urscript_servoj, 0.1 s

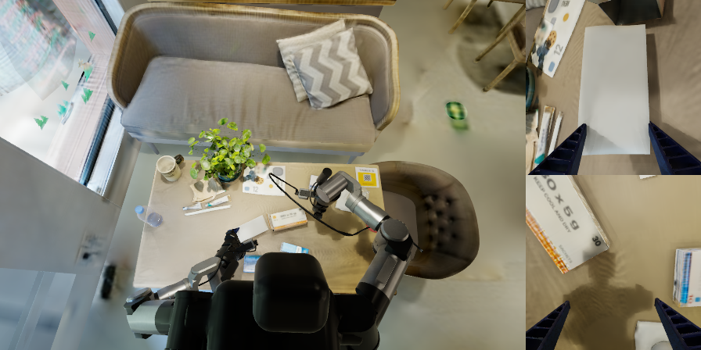R joints -72 -52 72 -77 -84 70 -126, 438 -207 108, 2 13 -99, 97 -22 -1, 94. L joints -3 49 -53 -122 -18 46 79, 305 131 49, 66 -30 -69, -74 -41 -53, 68. Camera 69 32 1355, 38 1 -92, 3 -100 0
servoj([-1.2549, -0.9110, 1.2490, -1.3369, -1.4616, 1.2181, -2.2057]) # right
rq_move(23) # right
servoj([-0.0453, 0.8579, -0.9266, -2.1321, -0.3228, 0.8027, 1.3775]) # left
rq_move(88) # left

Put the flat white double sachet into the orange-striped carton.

rq_move(22) # right
servoj([-0.0431, 0.8408, -0.9351, -2.1119, -0.3513, 0.7874, 1.3812]) # left
rq_move(115) # left
